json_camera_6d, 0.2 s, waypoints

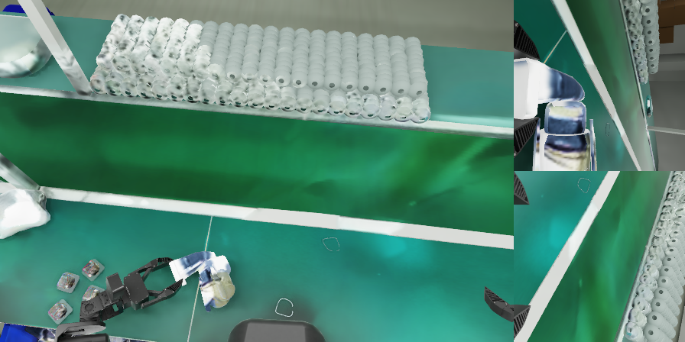R 579 258 851, -37 -36 86, 89 -41 21, 94. L -231 290 1004, 81 -31 50, 54 73 -42, 61. Camera 1096, 0 -49 -87
{"right": {"position": [0.579, 0.258, 0.851], "rotation": [-0.277, -0.837, -0.471, 0.885, -0.413, 0.214], "gripper": 0.094}, "left": {"position": [-0.231, 0.290, 1.004], "rotation": [0.238, -0.610, -0.756, 0.536, 0.731, -0.421], "gripper": 0.061}}

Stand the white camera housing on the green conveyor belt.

{"right": {"position": [0.579, 0.258, 0.851], "rotation": [-0.277, -0.837, -0.471, 0.885, -0.413, 0.214], "gripper": 0.094}, "left": {"position": [-0.231, 0.279, 0.989], "rotation": [0.238, -0.600, -0.764, 0.537, 0.736, -0.412], "gripper": 0.020}}
